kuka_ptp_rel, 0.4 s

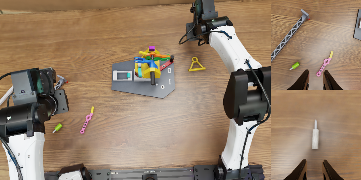R joints 6 125 103 -39 4 4, 547 -203 102, 51 -2 -86, 3 -100 4, 21. L joints 10 63 68 -69 0 -1, 245 287 236, 44 7 -90, 15 -99 0, 19. Camera 34 27 900, 33 2 -94, -4 -100 -4

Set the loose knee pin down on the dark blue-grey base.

R: PTP_REL {A1 -0.21, A2 2.62, A3 1.53, A4 0.83, A5 -0.57, A6 0.00}
R: GRIP(20.6)
L: GRIP(18.0)
